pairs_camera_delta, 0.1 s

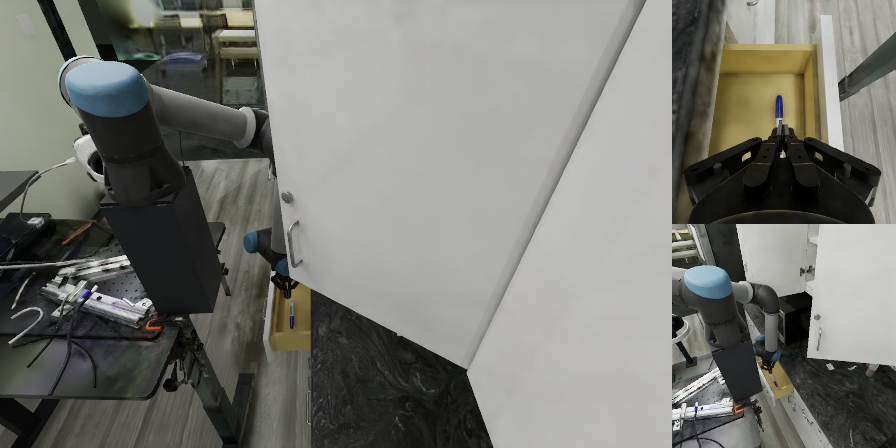R -191 277 1359, 3 97 25, -100 4 -5, 1. Camera 1037, 0 -77 -64

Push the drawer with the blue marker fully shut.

position x=-2 y=-5 z=+1 rotation rx=+1.2 ry=-2.2 rz=-0.4 grip=-1
